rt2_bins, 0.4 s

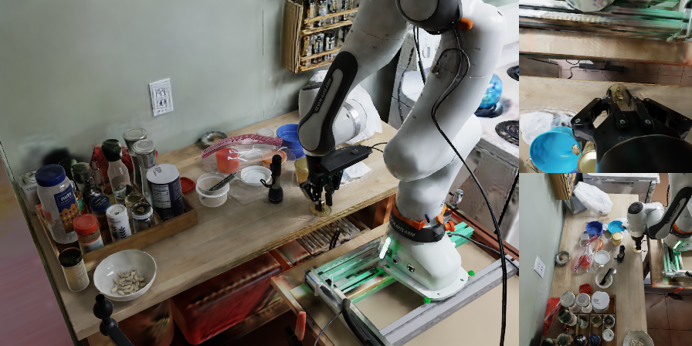R 242 77 25, -20 -2 -98, -5 100 -1, 33. Camera -549 781 915, 68 -42 -60, -53 -85 0

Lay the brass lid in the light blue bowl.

0 128 128 128 128 128 128 158
